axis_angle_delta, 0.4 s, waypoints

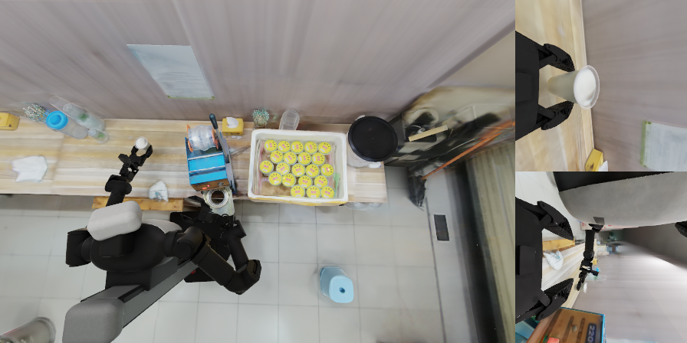R 179 -100 294, 39 92 0, 92 -39 0, 92. L 624 235 115, 92 -26 -30, -27 -96 0, 68. Camera 90 -529 1456, 22 0 -98, -5 -100 -1

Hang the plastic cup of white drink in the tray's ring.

right position: 0.0 0.0 0.0; rotation: 0.33 -0.38 -0.86 0.1
left position: -5.6 -11.8 4.9; rotation: -0.03 -0.10 -0.99 24.7; gripper: 6.4
